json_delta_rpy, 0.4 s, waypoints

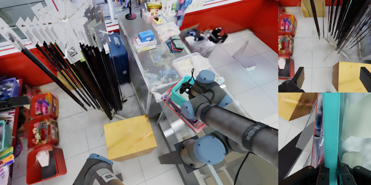R 257 -425 233, -10 -2 -99, 47 -88 -3, 9. L 378 359 622, 50 -1 -87, -1 -100 0, 88. Camera 55 12 1046, 45 -17 -87, -35 -94 0

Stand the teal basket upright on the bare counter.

{"right": {"position": {"x": 43.2, "y": 6.5, "z": 83.4}, "rotation": {"roll": -0.4, "pitch": 0.1, "yaw": -0.5}, "grip": 0.00}}
